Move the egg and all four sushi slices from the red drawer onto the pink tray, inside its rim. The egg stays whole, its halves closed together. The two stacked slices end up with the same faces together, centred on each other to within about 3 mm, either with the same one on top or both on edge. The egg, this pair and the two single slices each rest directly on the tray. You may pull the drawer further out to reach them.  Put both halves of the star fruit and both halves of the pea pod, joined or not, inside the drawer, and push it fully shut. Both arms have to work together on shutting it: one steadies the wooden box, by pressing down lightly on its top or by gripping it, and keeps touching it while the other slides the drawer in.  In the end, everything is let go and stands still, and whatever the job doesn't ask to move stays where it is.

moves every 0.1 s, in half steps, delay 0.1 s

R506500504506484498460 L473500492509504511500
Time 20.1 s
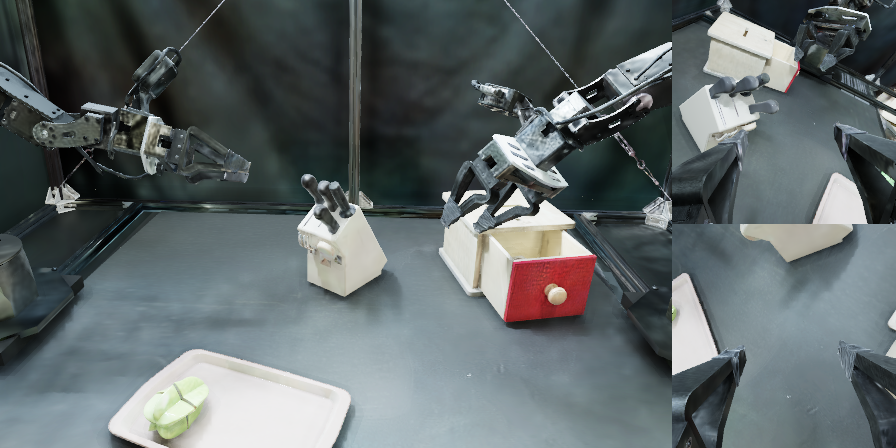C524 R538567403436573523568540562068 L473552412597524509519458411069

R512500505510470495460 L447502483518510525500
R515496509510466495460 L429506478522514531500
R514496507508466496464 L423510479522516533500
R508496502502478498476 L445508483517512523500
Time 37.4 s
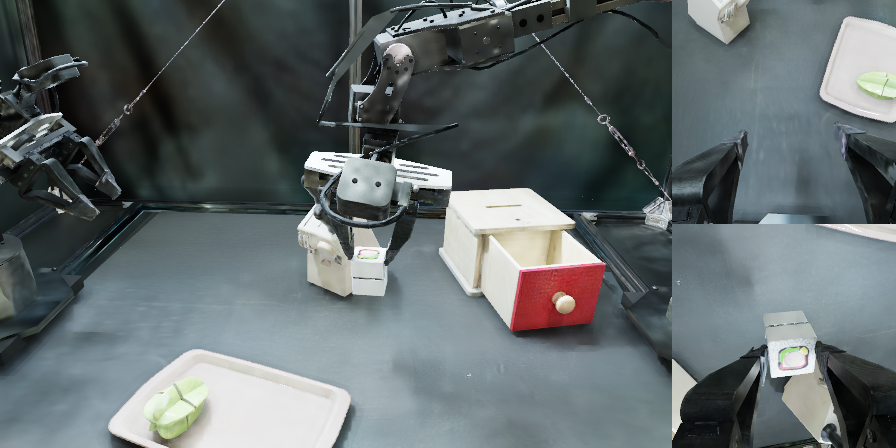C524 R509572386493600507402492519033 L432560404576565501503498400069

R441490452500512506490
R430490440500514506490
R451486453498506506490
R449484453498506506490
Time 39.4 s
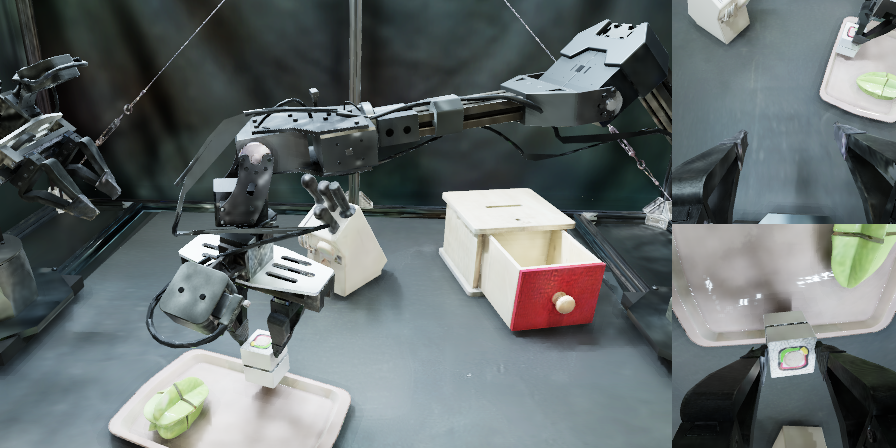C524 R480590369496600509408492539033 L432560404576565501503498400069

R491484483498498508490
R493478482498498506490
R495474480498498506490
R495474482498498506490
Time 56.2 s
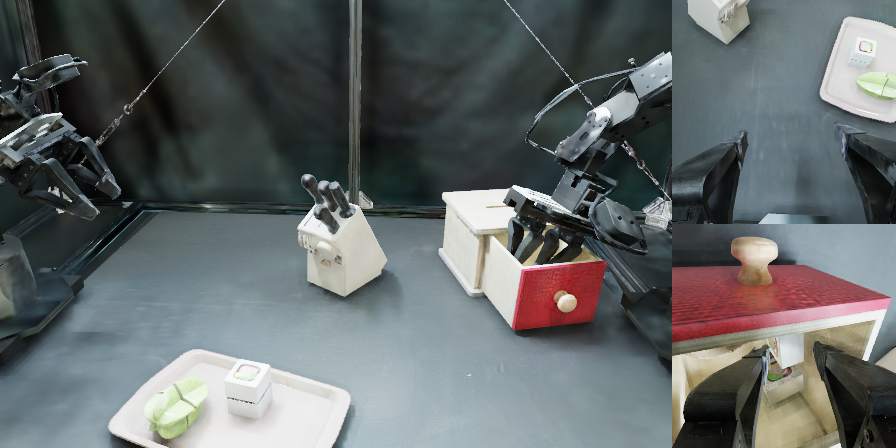C524 R562592413463593493411463473031 L432560404576565501503498400069

R506518502502488498500
R510514501503494492500
R512512507507500486500
R508508505505500490500
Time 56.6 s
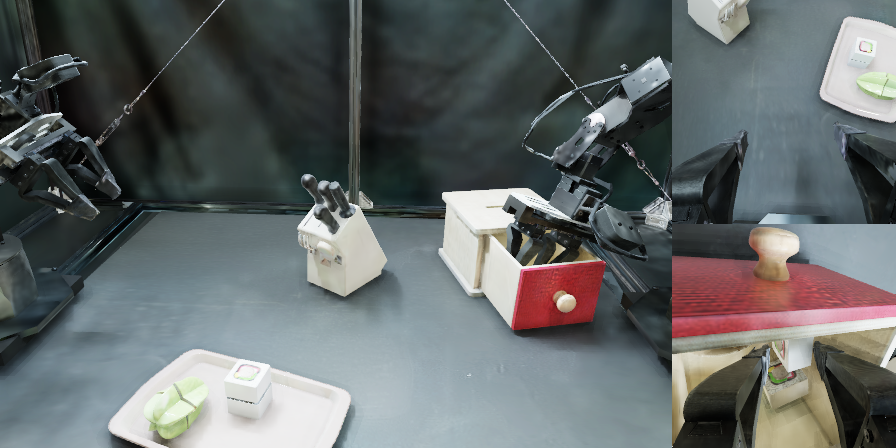C524 R563594414466594493412465468031 L432560404576565501503498400069

R504504502504498494500
R504504500
R502502502
R504504500500500500478
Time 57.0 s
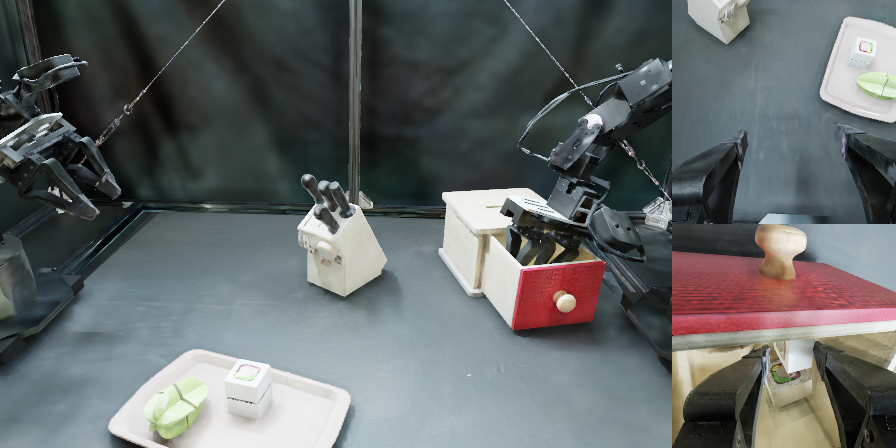C524 R563595414469595495411469467031 L432560404576565501503498400069

R504504500500500500478
R506504500500500498487
R504504500500500498488
R504504498498500498488
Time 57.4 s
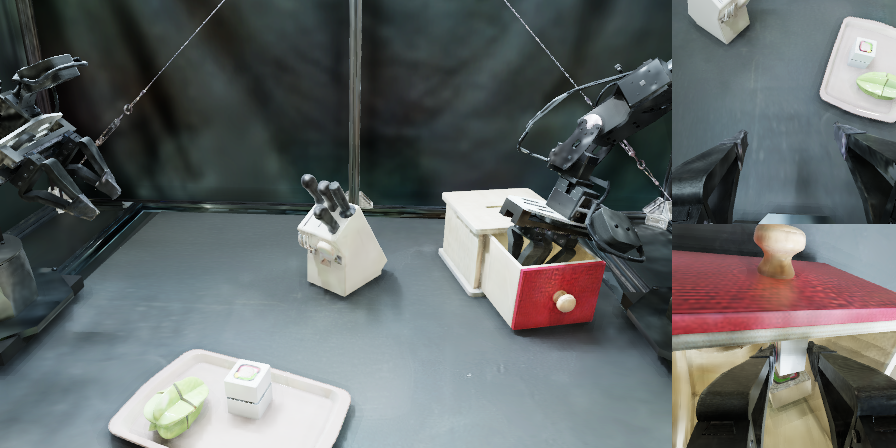C524 R563595414469595495411469466021 L432560404576565501503498400069

R504502498498502500488
R504502498
R504502500
R504502498
hold
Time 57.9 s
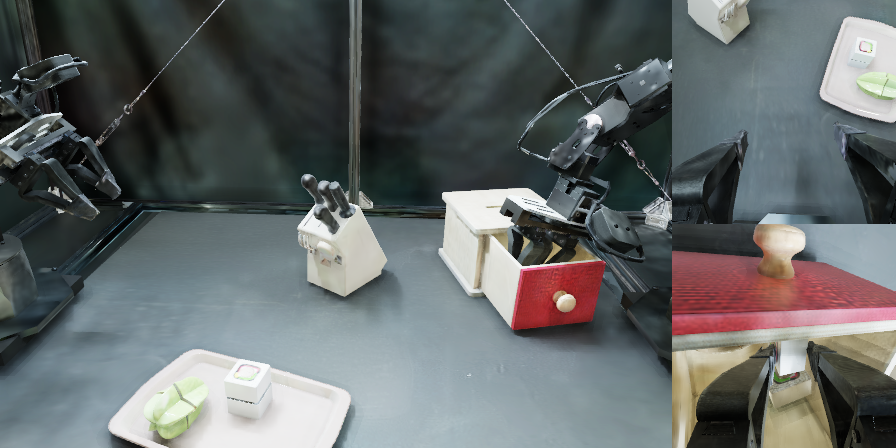C524 R563595414468595495411469467021 L432560404576565501503498400069

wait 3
R500480500502500504490
R500460500505500510490
R498428500502500506490
R496406502500500498490
R488388501
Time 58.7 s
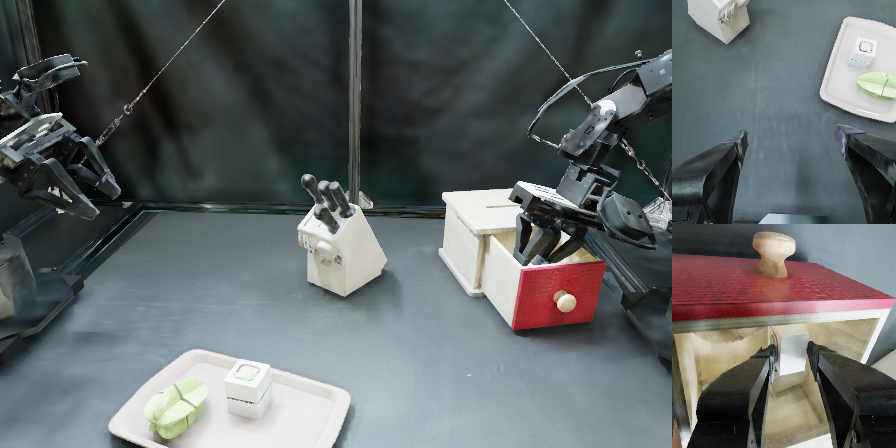C524 R565588413467594495411467467021 L432560404576565501503498400069

R478380499500498498490
R450406499500506502490
R426436499502514502490
R420456497502514504490
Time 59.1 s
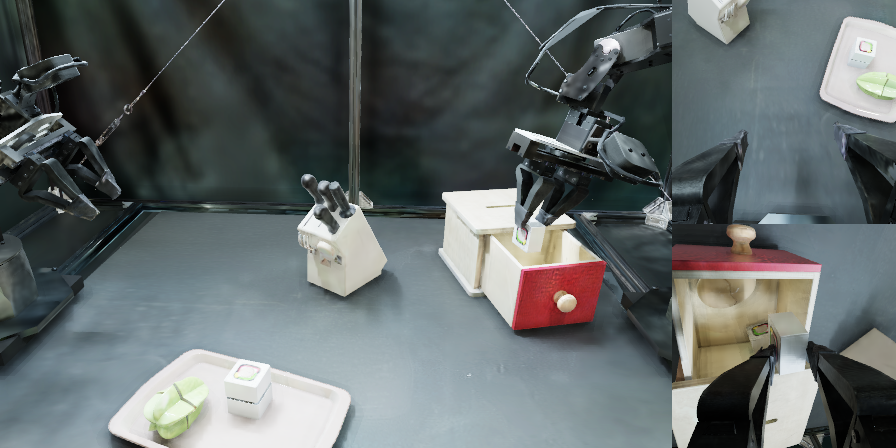C524 R562572413470595494409470472021 L432560404576565501503498400069

R415472485502514504490
R412482477502516506490
R410486470504516506490
R413488459504514506490
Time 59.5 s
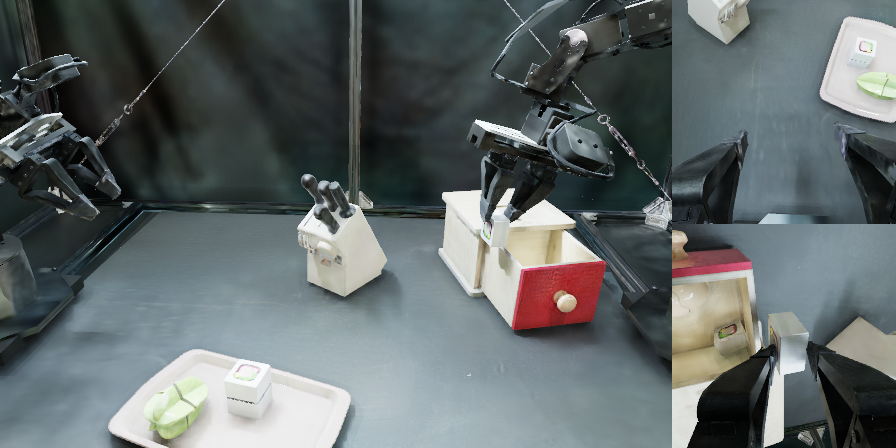C524 R550570411471596497406471484021 L432560404576565501503498400069

R417490451502512506490
R419490447502512508490
R418490445502512508490
R418490441502510508490
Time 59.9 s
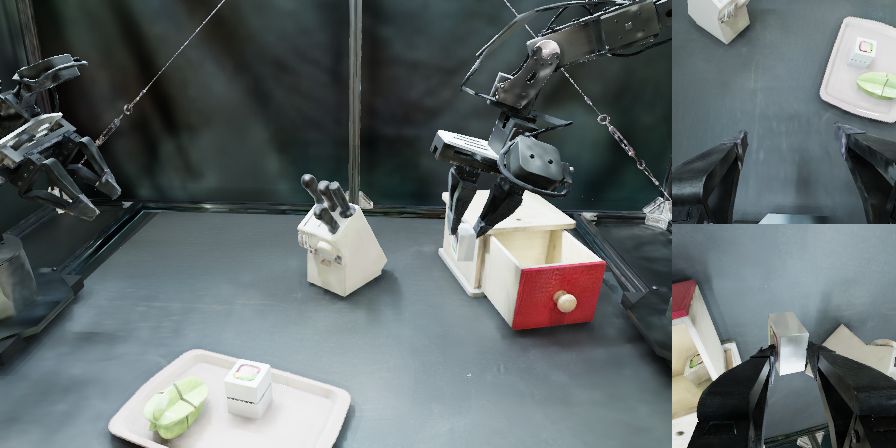C524 R538572403472596501404472494021 L432560404576565501503498400069

R418488441500510508490
R418488441500510508490
R418488441500512508490
R418488439500512508490
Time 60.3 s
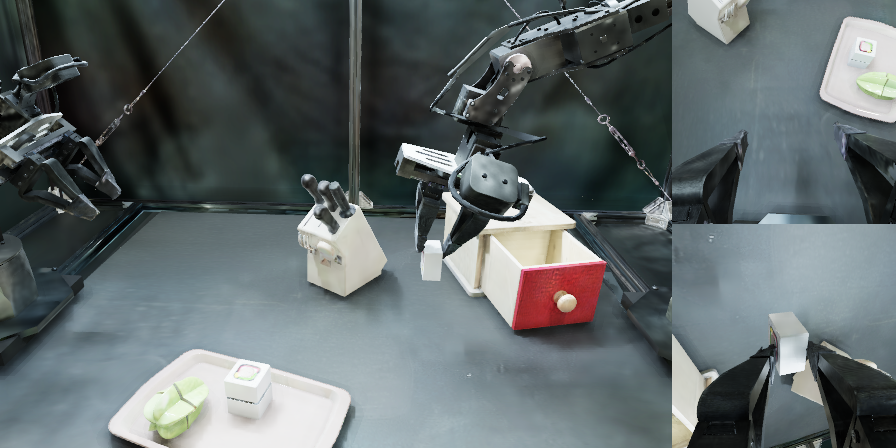C524 R527574394473596504404473503021 L432560404576565501503498400069

R418486435501512510490
R420486435500512508490
R420484435500510508490
R420484435500512508490
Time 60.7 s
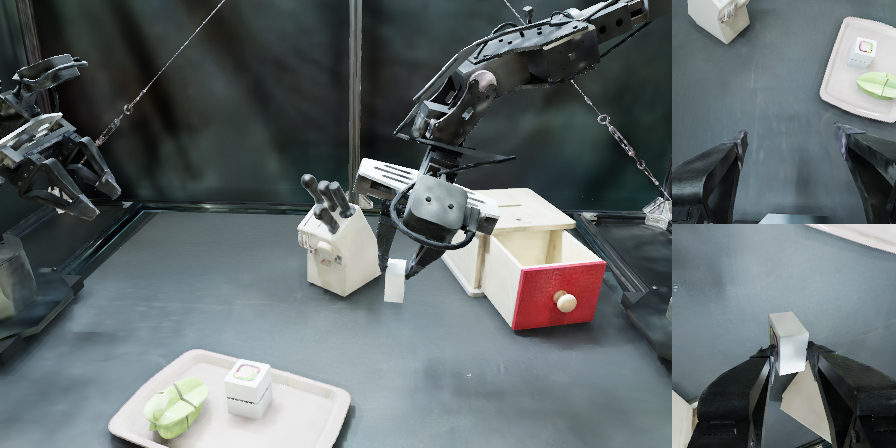C524 R515576385473596507405473512021 L432560404576565501503498400069

R420484435499512510490
R420482433499512510490
R422480433499512510490
R422480431498512508490
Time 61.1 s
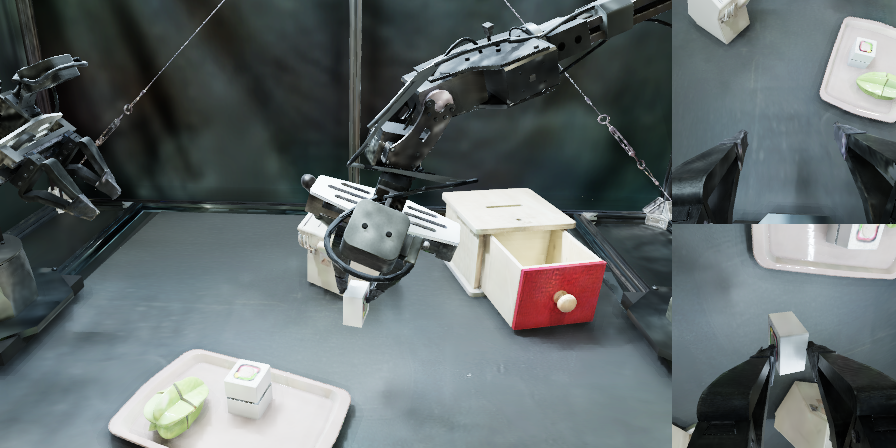C524 R504578376474596510406473521021 L432560404576565501503498400069

R422478431499512510490
R422478431499512510490
R421476429497512510490
R421474429497512510490
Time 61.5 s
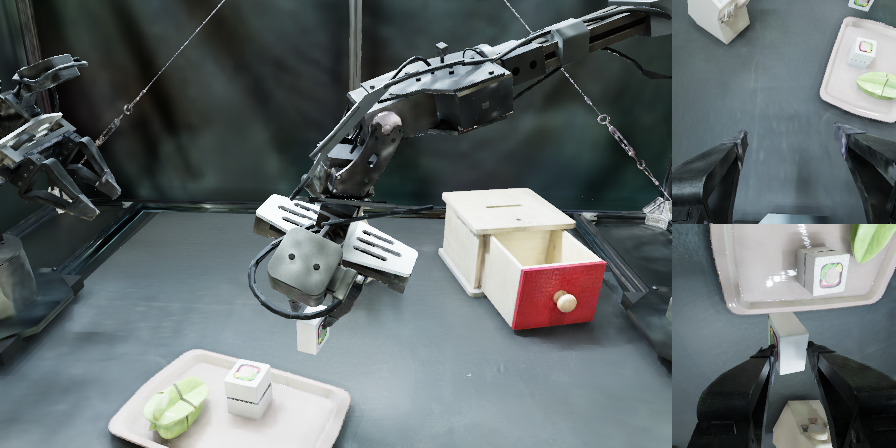C524 R493580367476596513409473530021 L432560404576565501503498400069

R428488436497510510490
R438502444497506510490
R445504453497504510490
R460488464497502512490
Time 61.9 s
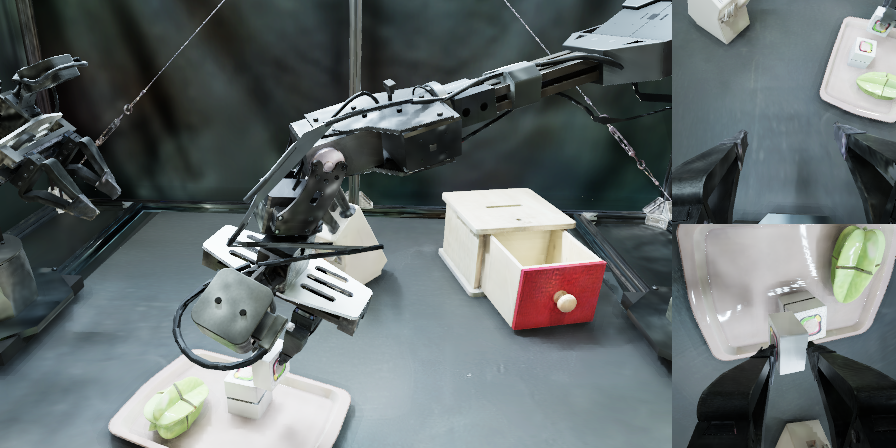C524 R483585359477596515411473536021 L432560404576565501503498400069

R470486472497500512490
R477492477497500510490
R479500477497498510490
R483506479497498508490
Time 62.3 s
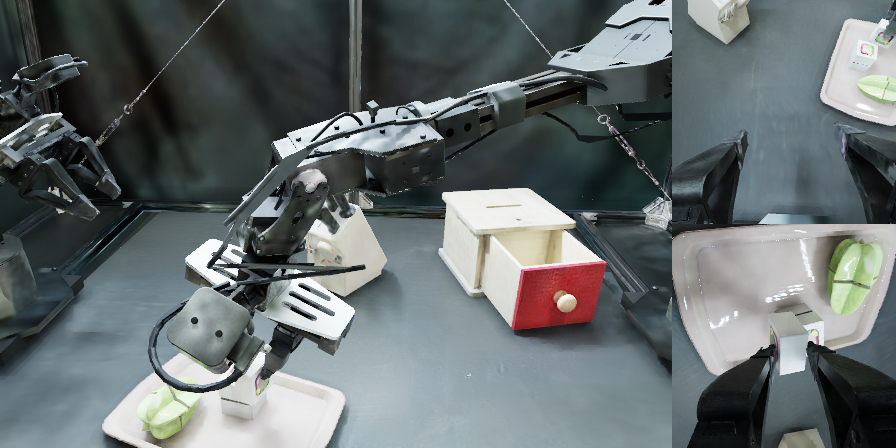C524 R480587358475596516412471537021 L432560404576565501503498400069

R485508481496498506490
R489510483496500504490
R489516485
R489520491
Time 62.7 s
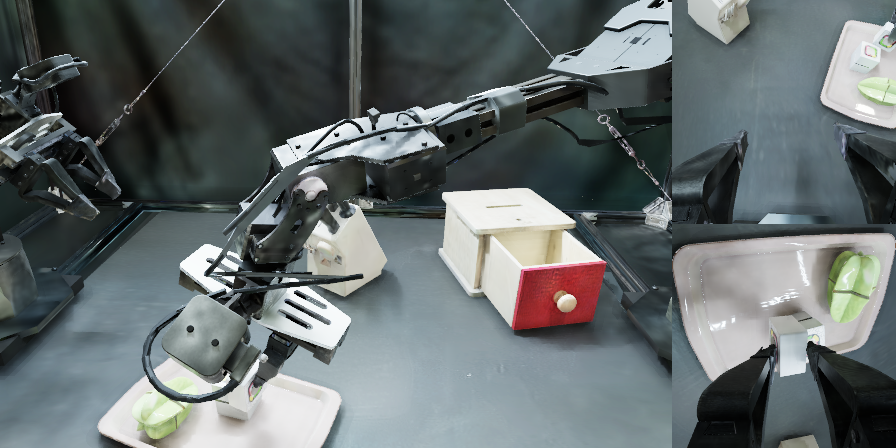C524 R478588355473595515412469536021 L432560404576565501503498400069

R490524495
R492522502
R492518506
R495516512
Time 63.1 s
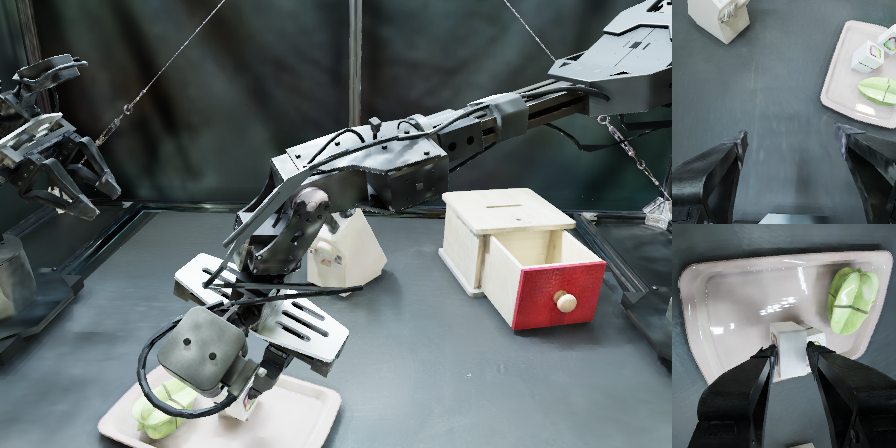C524 R477589352471595514412468535021 L432560404576565501503498400069

R495516514
R495514514
R495514516
R497514516
R495514518
R495512516
R495512516
R497510514
R497506512
R497502510
R498500508
R498496506
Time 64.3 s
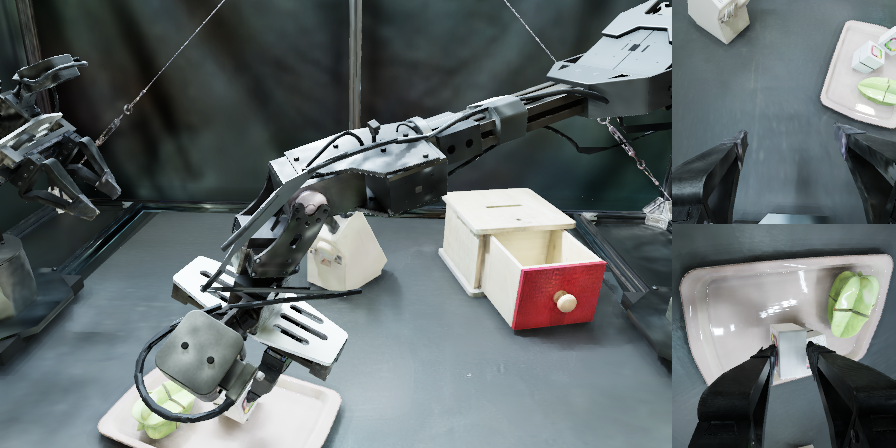C524 R477589352471595514412468535020 L432560404576565501503498400069

R498494508
R498492508
R498488508
R494482504
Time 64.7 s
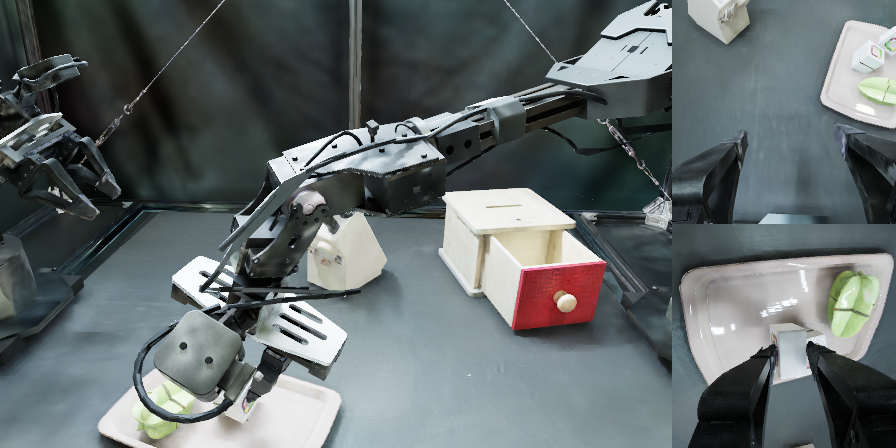C524 R477589352472595514412469535020 L432560404576565501503498400069

R490476499
R490478499
R492480498
R492480497
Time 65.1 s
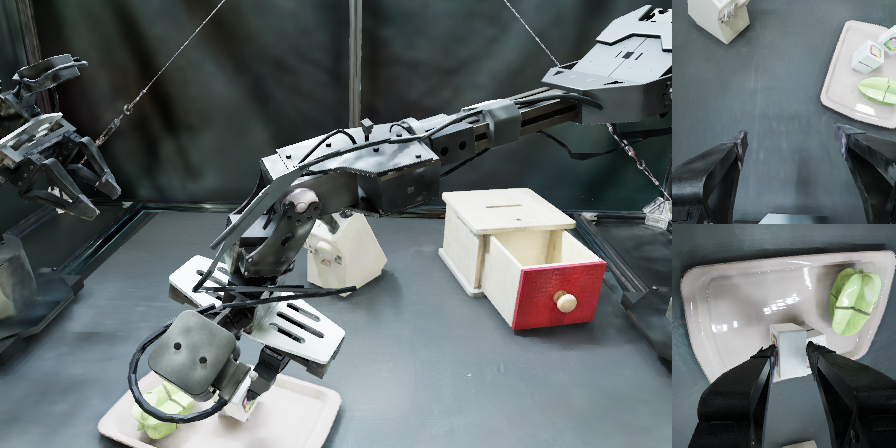C524 R477589352474595515411470536020 L432560404576565501503498400069

R492478498496502504490
R492480498
R492480498
R490478499496500506490
R492480500
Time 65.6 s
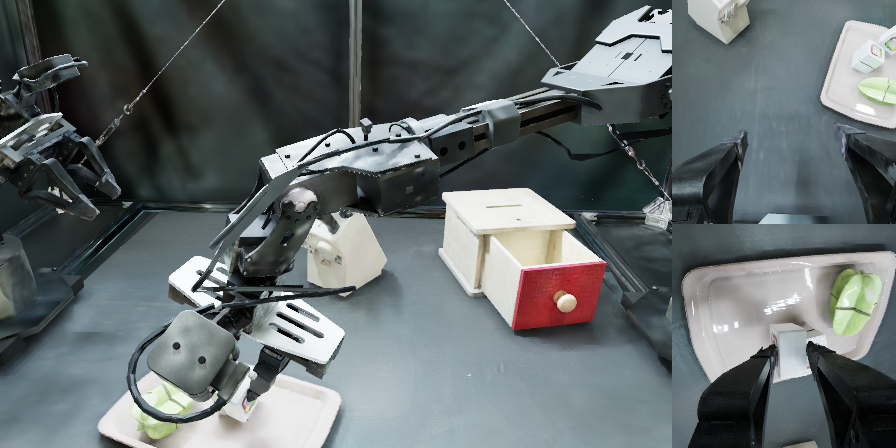C524 R477589352474596515411471536020 L432560404576565501503498400069

R492476500
R494470500
R494466500
R494464500
R494460500
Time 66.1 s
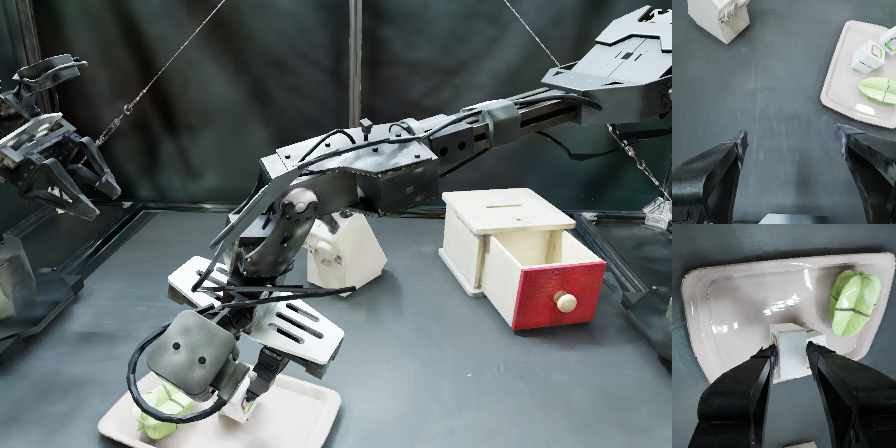C524 R477589352474595514411471536020 L432560404576565501503498400069

R492456500496502506490
R490456499496502506490
R490460499496502506490
R488460499497502508490
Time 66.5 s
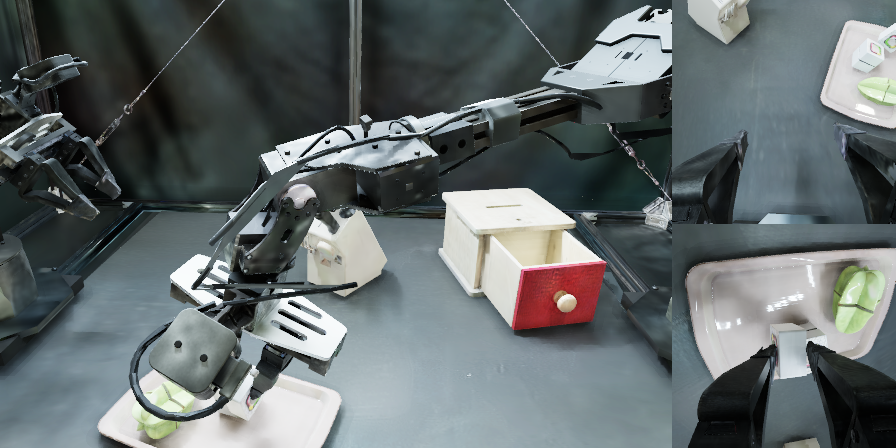C524 R478588352476596515411472536020 L432560404576565501503498400069

R486462495497500510490
R486460493497500510490
R486462495497500510490
R488464495497500508490
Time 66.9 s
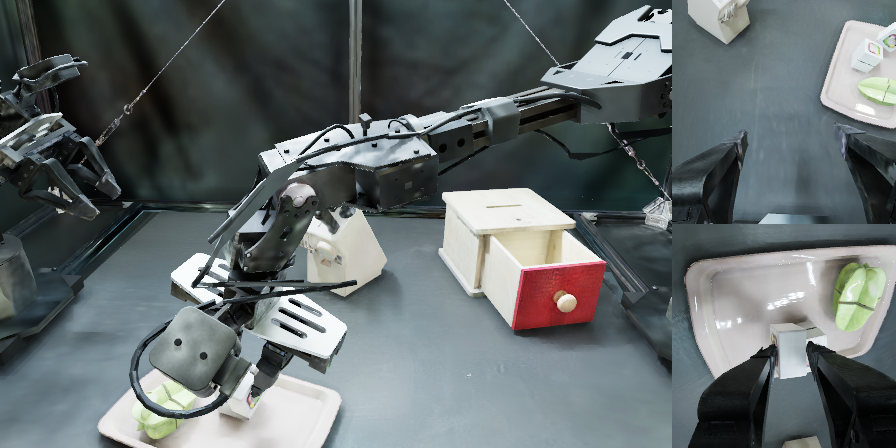C524 R478588353476596515411472536020 L432560404576565501503498400069

R488464495497500508490
R492470495498500506490
R496480494
R500492496
